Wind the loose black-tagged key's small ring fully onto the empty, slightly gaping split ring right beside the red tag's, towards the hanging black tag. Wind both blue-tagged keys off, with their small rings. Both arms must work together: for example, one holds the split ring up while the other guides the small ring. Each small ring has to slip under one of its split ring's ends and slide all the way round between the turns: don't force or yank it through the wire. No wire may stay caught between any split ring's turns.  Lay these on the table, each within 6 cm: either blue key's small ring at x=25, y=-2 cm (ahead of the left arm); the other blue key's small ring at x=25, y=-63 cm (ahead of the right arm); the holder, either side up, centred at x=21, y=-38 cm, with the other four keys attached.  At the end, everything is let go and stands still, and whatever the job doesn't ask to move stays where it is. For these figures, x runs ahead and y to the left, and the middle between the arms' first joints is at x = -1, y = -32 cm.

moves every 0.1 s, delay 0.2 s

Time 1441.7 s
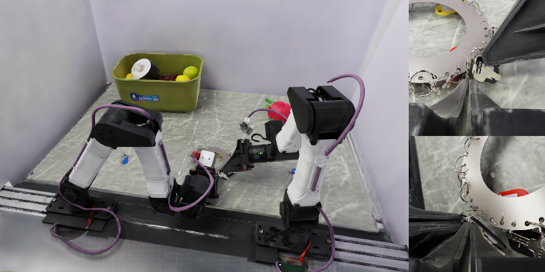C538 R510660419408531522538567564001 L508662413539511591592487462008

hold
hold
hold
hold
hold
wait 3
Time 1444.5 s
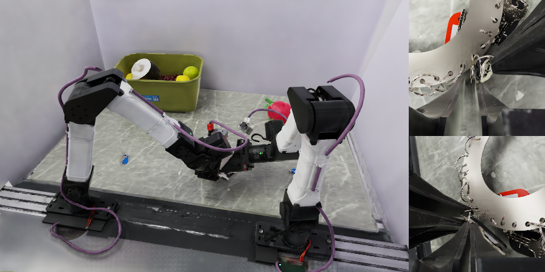C538 R510660419408531522538567564001 L508665415534575557592487463011

L503489503484500503500
L502492504484500504500
L501496504485501505500
L500499503485502507500
L499500501484502507500
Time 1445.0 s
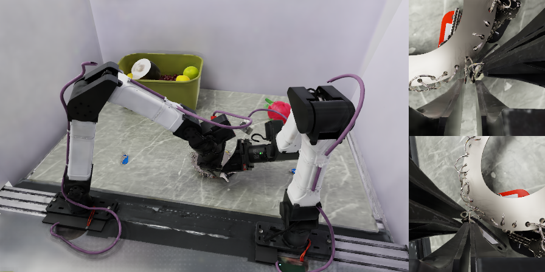C538 R510660419408531522538567564001 L510661416532586540592482465011

L499498501489502505500
L498497500493501504500
L497497500496501502500
L499496501
L501496503
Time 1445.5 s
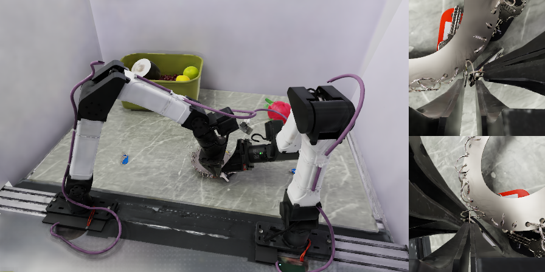C538 R510660419408531522538567564001 L510662416527592527593483466011

L501495505
L502495505
L502497505
L501499502
hold
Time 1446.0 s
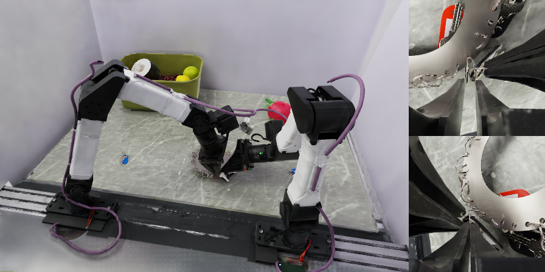C538 R510660419407531522538567564001 L510661416527593525592483466011

hold
hold
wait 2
R501501501 L500500500497500502500
L500501500493501503500
R501501502 L500501500490501504500
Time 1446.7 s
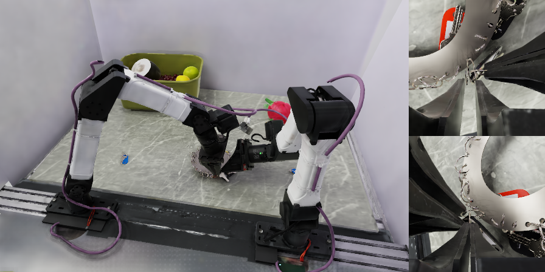C538 R510660419407531522538567564001 L510661417526593525593483466011

R501501502 L498501499488502505500
R501501502 L497501497488502505500
R501500502 L497501496489502504500
R501500502 L498501496490502503500
R501499502 L498501496491502503500
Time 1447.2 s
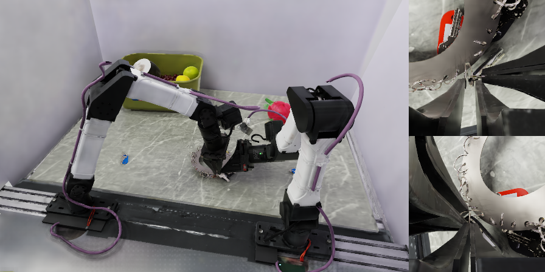C538 R510660419407531522538567563001 L510661418522596515593484468011

R501499502 L498501496491502503500
R501499502 L498501496491502503500
L498501496490502503500
L498501497490502503500
L498501497493501502500
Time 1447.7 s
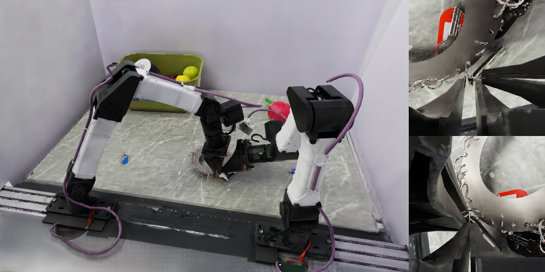C538 R510660419407531522538567564001 L510662418519598505593484468011

L498501497496501502500
L499501497
L499500498
L499500498
hold
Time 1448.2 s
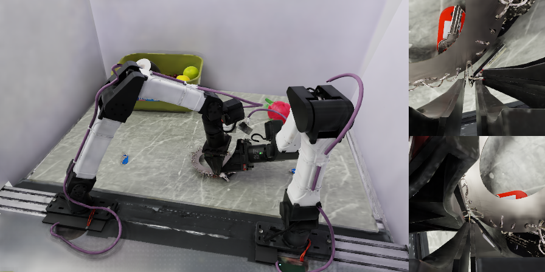C538 R510660419407531522537567565001 L510662418517599498593484468011

hold
hold
hold
hold
hold
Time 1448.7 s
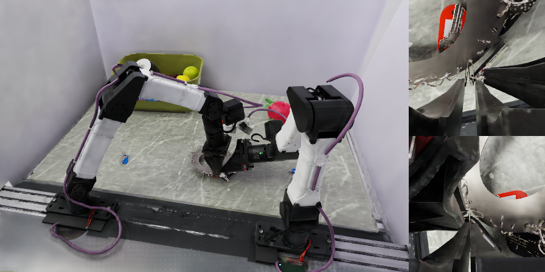C538 R510660419407531522537567565001 L510662417516599498593484468011

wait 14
L500500500500500500495
L500500500500500500495
L500500500500500500495
hold
hold
hold
L500501500500500500508
L500501500
hold
hold
hold
hold
hold
hold
L500501500500500500490
L500501500
L499501501
L499501500
L499501500
L499501500
L499501500
L500500500
L499501500
L499501500
L500501500
hold
hold
L499501500504499498498
L499501500509498497498
L499500499512498495498
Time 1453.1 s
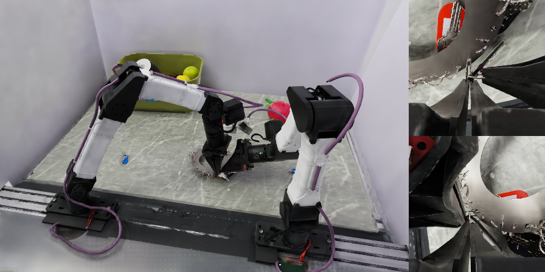C538 R510660419407531521537567564001 L510662417516599497593484468003

L498499501516496496498
R499498500 L498498501518496496498
R499498500 L497498501518495496498
R499498500 L497498501518495496498
R499498501 L497499501518495496498
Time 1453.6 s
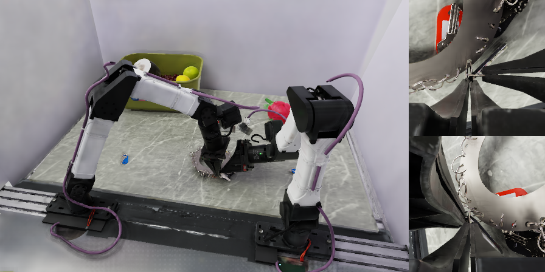C538 R511661419408532522538567564001 L510663417523597509592481466003

R499498501 L497499501518495496498
R499498501 L497499501518495496498
R499498501 L497499500517495496498
R499498500 L497500500517495495498
R499498500 L497500500512495497498
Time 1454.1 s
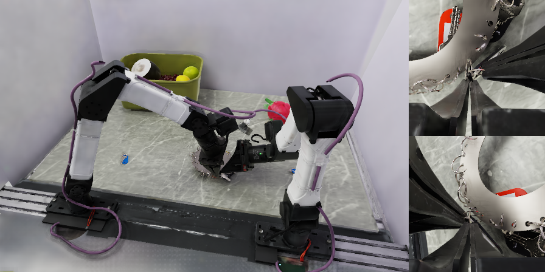C538 R510661419408532522538567564001 L510663416529591529592482464003

R499498500 L497500500508496498498
R500498500 L497500500504497500498
L497500499502497499498
L497500498
R499499498 L497500498
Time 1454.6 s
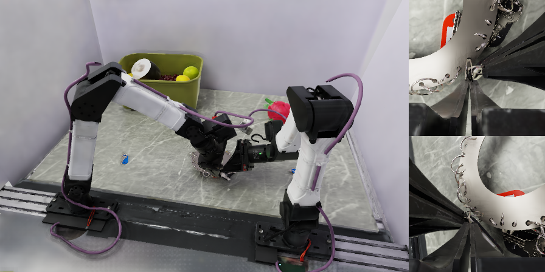C538 R510661419408532522538566565001 L510662417531586540592484464003

R499499498 L497500499
R499499498 L497500499
L497500499
L497500499
L497501499
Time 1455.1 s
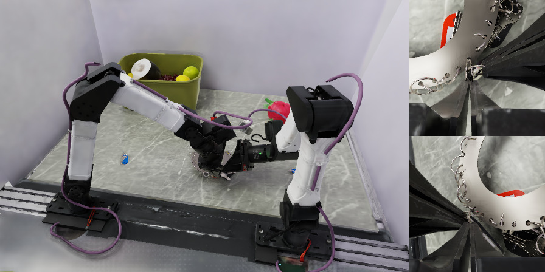C538 R510661419408532522538566564001 L510662416531585542592482466003

L497501499
L497501499
L498501499
L498501500
L498501500
L498501500
L498501499504500500499
L498501499508500499499
L498502499512499497499
L499502500513498496499
L499502501514498496499
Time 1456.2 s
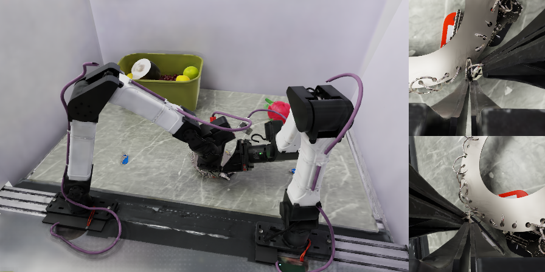C538 R510660419407531521537567564001 L510662416533583545592482466003

L500502501514497496499
L500502501514497495499
L499502501514497495499
L499503501513497495499
L500503501513498495499
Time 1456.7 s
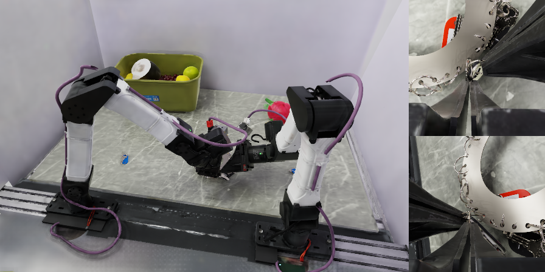C538 R510660419407531521537567564001 L509662415536571560592484464003

L500503501513498496499
L500503501514498496499
R501500502 L500503501510498498499
R501501502 L500505502507499500499
R501501503 L500505503504500501499
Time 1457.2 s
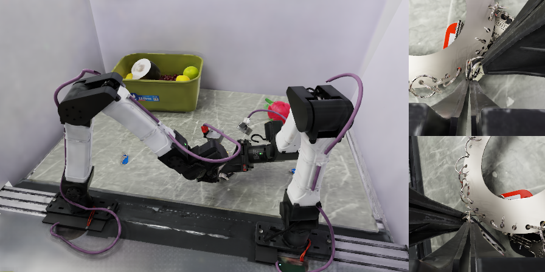C538 R510660418407530520536568564001 L509662414539557572592482464003

R501502503 L500505503503500502499
R501502503 L500506502
R501502502 L500506502
R501501502 L500505502
R501501502 L500505502
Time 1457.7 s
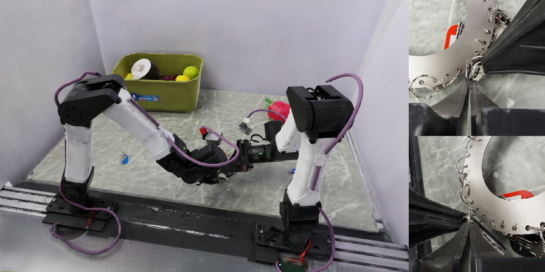C538 R510660418407530520536567565001 L509662414539555573592483464003

L500504501
L500504500
L500503499
L500503498
L501502498
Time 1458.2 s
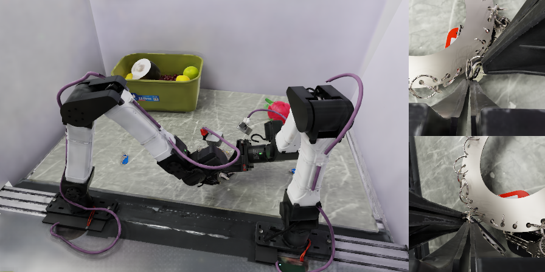C538 R510660419407531521537566565001 L509662415539554575592484464003

L501502498
L501502498
L501502497
L501502497
L500502498
L500501498
L500501498
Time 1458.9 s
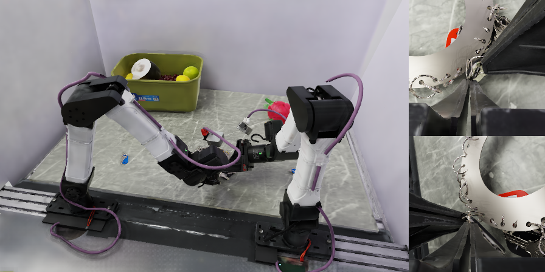C538 R510660419408531522538567564001 L509662415538554575592485464003

L500501498
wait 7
L500501499503500498499
R500498500 L500500498506499497499
R500498500 L500500499510499496499
R500497500 L498500500513498495499
R500496501 L498499500515498494499
R500496501 L498498501516497494499
R500495501 L499497501516497494499
R500495501 L499496501516497494499
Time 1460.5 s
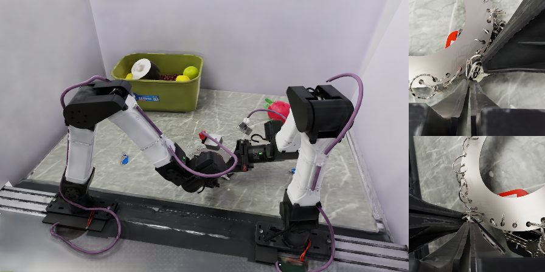C538 R510661419408532521538567564001 L509663415540545580592485463003

R499494501 L498495501516497494499
R499494502 L498495501515497494499
R499493502 L498494501515497494499
R499492502 L498493501515497494499
R498492502 L498493501512497495499
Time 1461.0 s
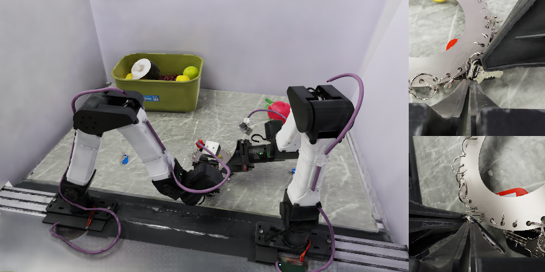C538 R511661419408532521538567564001 L509663414540528587591486462003

R498492502 L498493502508497496499
R497492502 L497493502504498497499
R497492501 L497494501503498498499
R497492501 L496494501502498498499
R497493501 L496495501502498498499
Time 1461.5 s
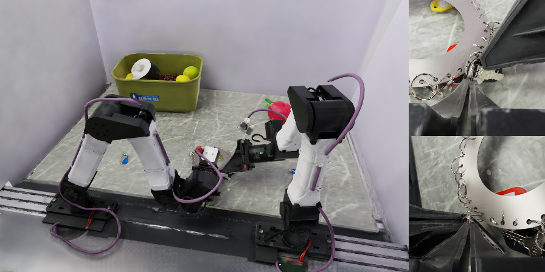C538 R511661419408533522539567563001 L510663414541519589591488461003

R498494501 L496496501502498498499
R498495501 L497497501501498498499
R499496502 L497498500
R499497501 L498499500
R499498501 L498500500
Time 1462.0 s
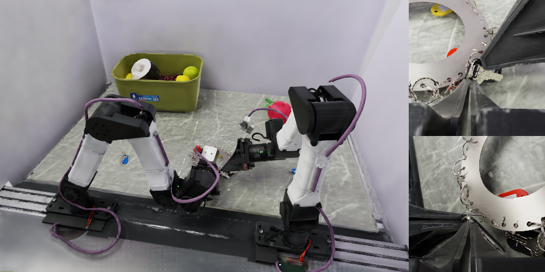C538 R511659419408533522539567563001 L510662414541517590591487461003

R499498501
R499499501
R500499502
R500499502
hold
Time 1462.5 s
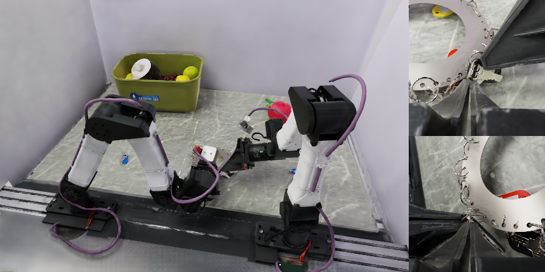C538 R511659419408532522538567563001 L509661414540516590591486462003

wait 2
R499500502 L499501500
R498500503 L498501501
R498500503 L497501501
R498501504 L497502501
R498501504 L497502501
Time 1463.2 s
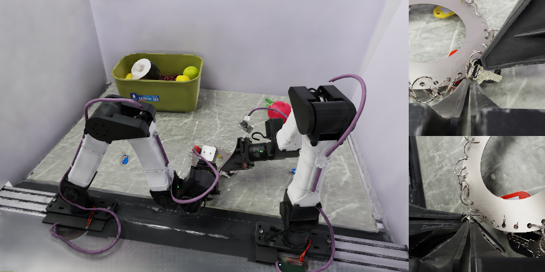C538 R510659419408531522538567564001 L509661414539516591592485463003

R498501505 L496503501
R498501506 L496502501
R499501506 L496503501
R499502506 L496503501
R499502506 L497502501
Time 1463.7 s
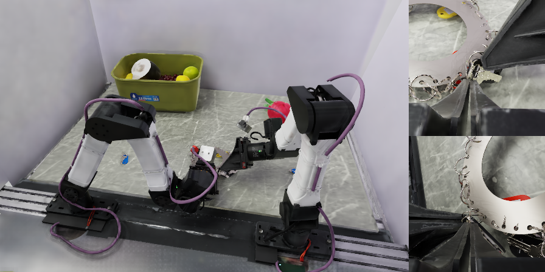C538 R509659420407531521537567565001 L508661415539515591592484463003

R499502506 L497502501
R500501505 L498502501500501503499
R500501505 L499502501500501503499
R501501505 L499501501500501503499
R501501505 L499501501500502503499
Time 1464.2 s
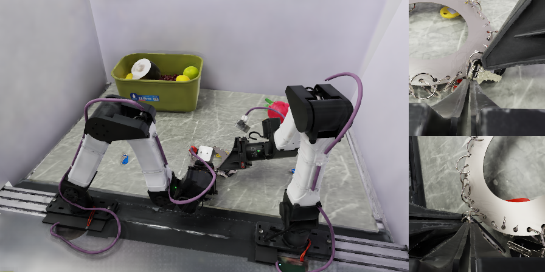C538 R509659420407531520536567565001 L507661415539515591592484464003

R501501505 L499502501500502503499
R501501505 L499502501500502503499
R501501504 L500502501500502503499
R501501504 L500501500500502503499
R501500504 L500501500500502503499
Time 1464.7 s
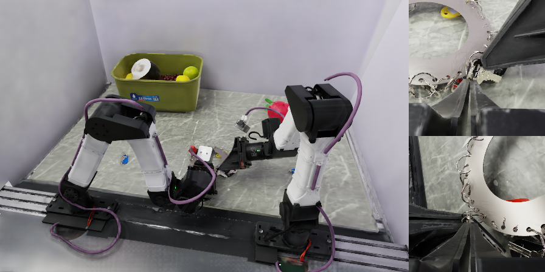C538 R508659420407531520536568564001 L507661415538515591592484464003

R501500504 L500501501500502503499
R501500504 L500501501500502503499
R501501504 L500501500500502503499
R501500504 L500502500500502503499
R501500504 L500502500500502503499
R502501503 L500502500500502503499
R501501503 L500502500500502503499
R501501503 L500502500500502503499
R501501502 L500502500500502503499
R501501501 L500502500500502503499
L500502500500502503499
L500502500500502503499
L500502500500502503499
L500502500500502503499
L500502500500502503499
L500502499500502503499
L501502499500502503499
L501502499500502503499
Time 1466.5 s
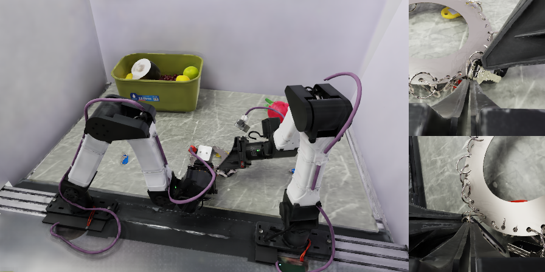C538 R508659420407530520536568564001 L507661415538515591592484464002

L501502499500502503499
L501502499500502503499
L501502499500502503499
L501502499500502503499
L501502499500502503499
L501502499500502503514
L501502499500502503509
R500501498 L501502499500502503507
R498508488491498500500 L506492499499501497500
R497513481487497500500 L509485500499500493500
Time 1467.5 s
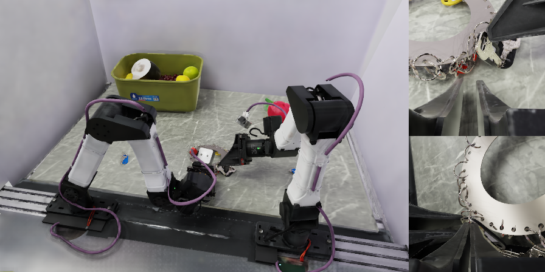C538 R509656424408529526539561569001 L505665415538518591592491463012

R498514481486497500500 L509485501499500493500
R499513482487498500500 L509485501500500493500
R499511484488498500500 L508485501500500493500
R499509487491499500500 L508485500500500493500
R499508489492499500500 L507487500500499495500
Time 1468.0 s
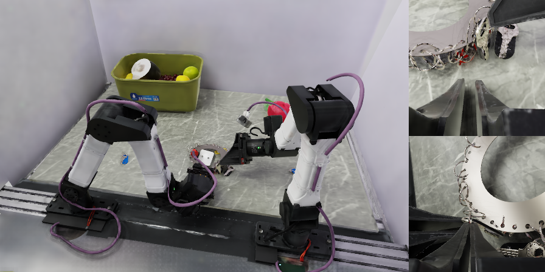C538 R509657424408529525538562569001 L505666414539519590592492461011

R499507491494499499500 L505491500500499496500
R499503494496499500500 L502496500
R499500497 L498501501
L497503501
L497503501
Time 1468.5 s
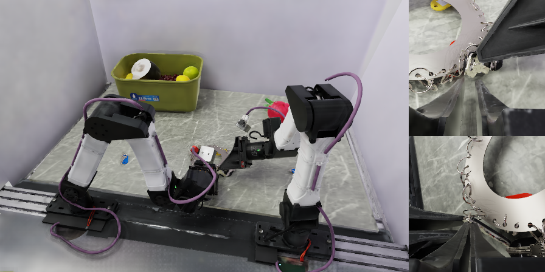C538 R509659421408532522538568563001 L508662414541516590591486461011

L497503501
L497503501
L497503501
L497503501
L497503501
L497503501
L498503500
L498503500
L498503500
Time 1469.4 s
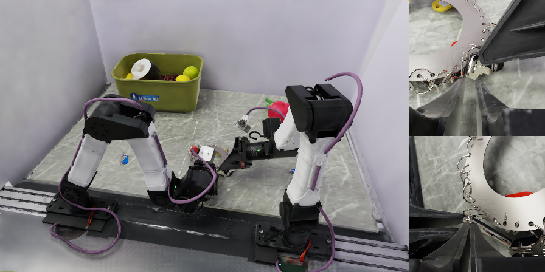C538 R509659421408532522538568563001 L508662414540516590591486462011

L498503500
L498503500
L498503500
L499503500
L498503500
L498503500
L498503500
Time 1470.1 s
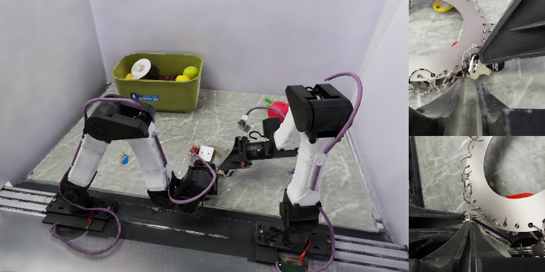C538 R509659421407531522538568563001 L507662414540516590591486462011

L499502500
L499502500496501502500
L499501500492502504500
L500500499489502504500
L504493497486503502500
L508489498485503500500
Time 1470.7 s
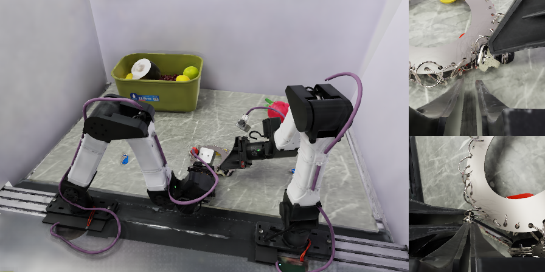C538 R509659421407531521537568564001 L505664414539520590592491462011

L509490498484503500500
L508493498487502500500
L507494498491502499500
L508493498494502498500
L509490499495501496500
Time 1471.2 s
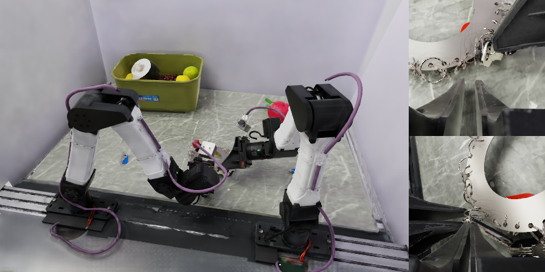C538 R509659421407531521537568564001 L505664414538535586592491462011

L510487500496501495500
L511486500497501494500
L511485501498500494500
L509488500498500495500
L505494500499500497500
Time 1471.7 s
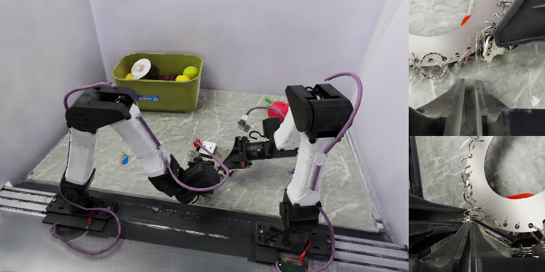C538 R509659421407531521537568564001 L505664414539537584592490462011

hold
L498502500
L498502500
L498502500
L498502500
L498502500
L498502500
L498502500
L498502501
L498502500
L498502500
L499502500
L498502500
R500501500 L498502501
R500502501 L497502501
R499502502 L496501501
R499503502 L497500502
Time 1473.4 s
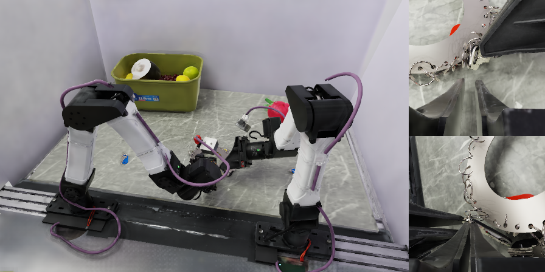C538 R509659421407531521537567564001 L507662413540537584591486462011

R498504503 L497499502
R499505503 L498497502
R499506503 L499496502
R499506503 L500495502
R499506502 L502493502
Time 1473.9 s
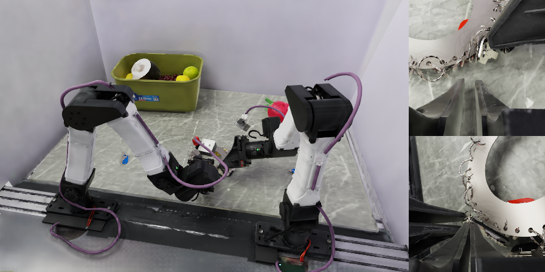C538 R508658422407530521537567565001 L505663414540538584592488462011

R500506502 L502493502
R500506501 L503492502
R500506501 L503492502
R500506501 L503493501
R501506501 L502496500
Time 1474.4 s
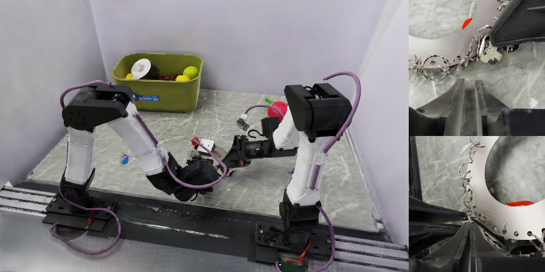C538 R508658422407530521536566565001 L504663414540538584592487463011

R501505501
R501503501
R501502501
hold
hold
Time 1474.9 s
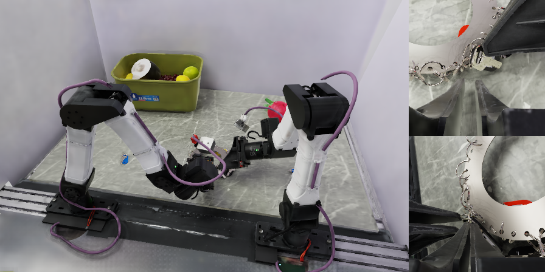C538 R508660422407530521536568564001 L505662414540537584592485462011

hold
hold
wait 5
L500500501494502501500
R501500500 L500500501488503502500
L500499502483505504500
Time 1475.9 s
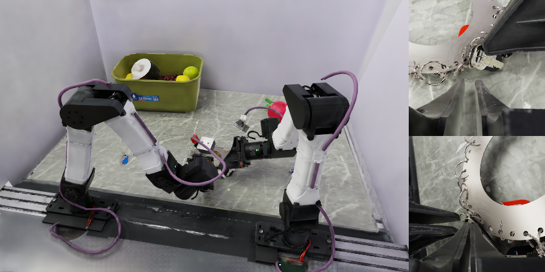C538 R508660422407531521537567564001 L505662414540537584591486462011

R501500500501501500500 L501497502480505504500
L504497499479506504500
L506498497478507503500
R500500498 L505499495477507504500
R500500497 L504498495477507504500
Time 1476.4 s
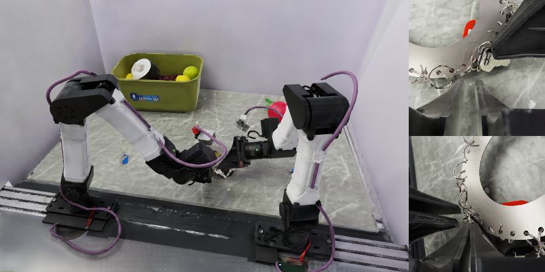C538 R508660423407531522538566565001 L504662417542555572590483461011

R500500497 L505496495477508504500
R500500497 L505495495477508504500
R500499498 L504495494478509505500
L504494494478510506500
L503494494480509507500
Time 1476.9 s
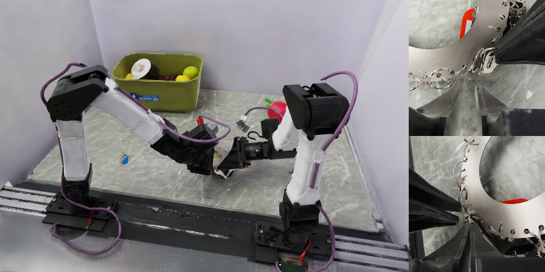C538 R508660422408531522538567564001 L504662418542572555589478460011

L503495494480509507500
L502499494481508509500
L500504494481508510500
L499508494481508512500
L497508494481508512500
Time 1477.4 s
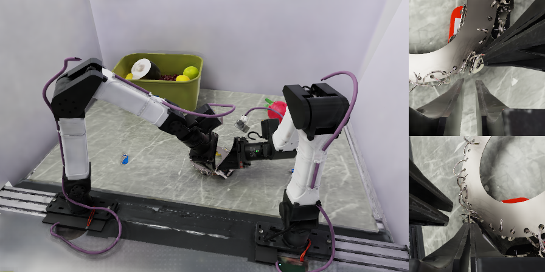C538 R508660422408531522538567564001 L506658419542584535587473459011

L498506495481508511500
L498505495481507511500
L497505494481507511500
L497505494481507511500
L496505493481507511500
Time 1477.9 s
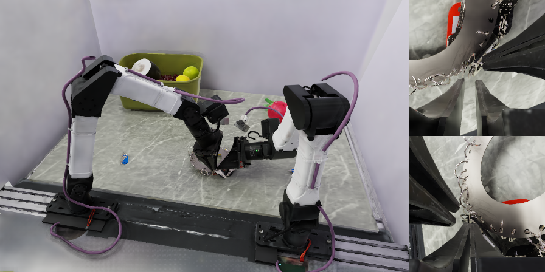C538 R508660422408531523538566564001 L507659421535593515588474459011

L495504493480507511500
L495504492485506509500
L494503491489504507500
L493503490492503505500
L496501492494502503500
